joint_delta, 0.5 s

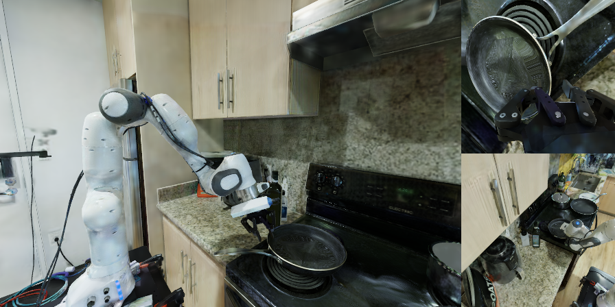R joints -7 3 -23 -140 -22 163 -49, 485 -289 109, 22 -30 -93, -57 73 -38, 46. Camera -36 -738 541, 61 78 -15, 79 -62 -1

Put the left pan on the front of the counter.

R494543506525535515482499
